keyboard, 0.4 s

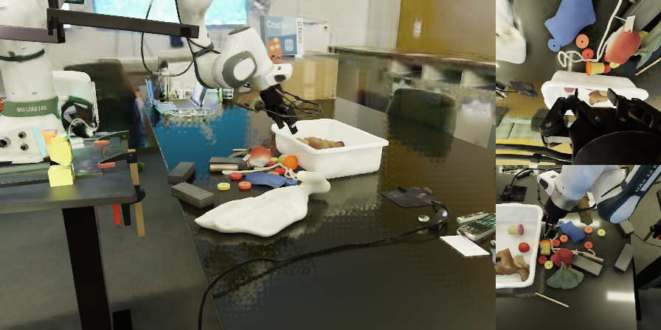R 127 321 1249, 43 87 23, -47 0 88, 71. Camera 463, 0 33 94, 100 0 0

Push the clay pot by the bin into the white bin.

> a14 f7 w2 i1 e2 j2 z2
